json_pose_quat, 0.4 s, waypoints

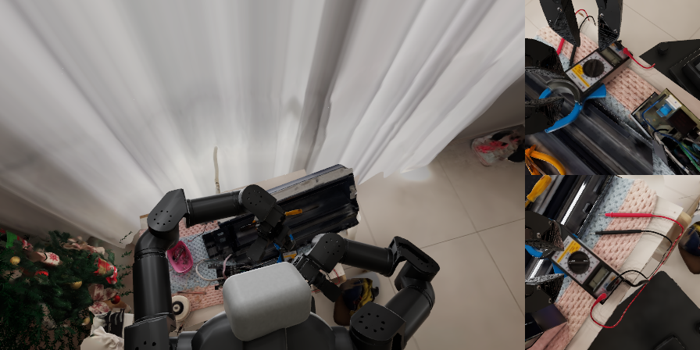R 247 -131 122, 21 4 -98, -75 65 -14, 29. L 315 -91 136, -15 -21 -97, 56 79 -26, 24. Camera 74 10 1312, 41 -3 -91, -3 -100 1
{"right": {"position": [0.247, -0.131, 0.122], "rotation": [0.104, -0.416, 0.903, -0.027], "gripper": 0.029}, "left": {"position": [0.315, -0.091, 0.136], "rotation": [0.038, -0.304, -0.944, 0.124], "gripper": 0.024}}

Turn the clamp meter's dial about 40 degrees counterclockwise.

{"done": true}
